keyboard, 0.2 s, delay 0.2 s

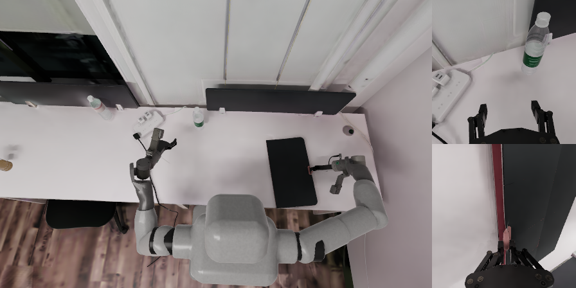R 539 1263 314, -47 87 12, -88 -47 -6, 9. L -251 1106 440, 25 57 79, 95 0 -30, 72. Camera 1300, 0 94 35, 100 0 0

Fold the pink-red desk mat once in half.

R> d7 r10 z50
